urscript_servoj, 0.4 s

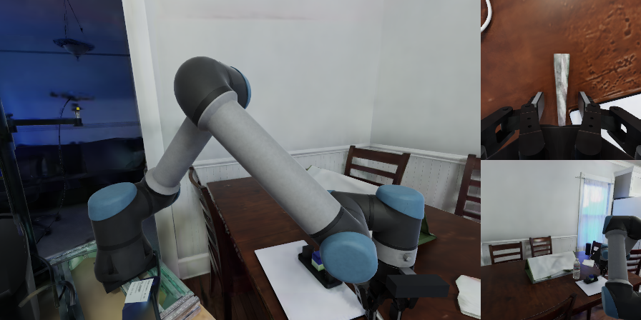R joints -250 -47 92 -134 -90 68, 352 -583 24, -1 0 -100, -67 74 1, 43. Camera -125 -614 485, 70 68 -22, 69 -73 -5
servoj([-4.3632, -0.8245, 1.5988, -2.3408, -1.5763, 1.1838])
rq_move(126)

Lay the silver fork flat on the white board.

servoj([-4.3645, -0.8189, 1.5999, -2.3493, -1.5760, 1.1823])
rq_move(127)
